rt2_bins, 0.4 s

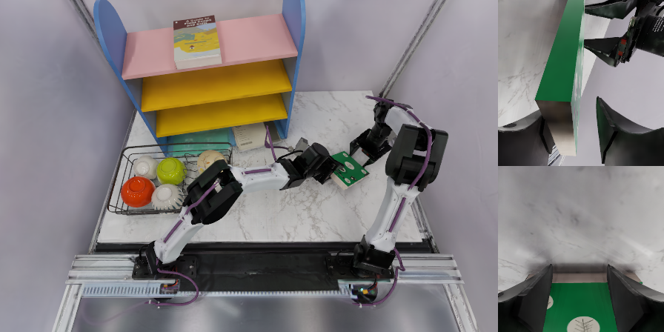R 397 -390 18, 0 -2 -100, -80 -60 1, 60. L 309 -264 96, 49 -67 -55, 32 -44 84, 41. Camera -109 14 859, 50 3 -87, 0 -100 -3

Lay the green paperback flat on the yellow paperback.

0 128 128 128 127 128 128 70 128 128 128 128 128 128 131
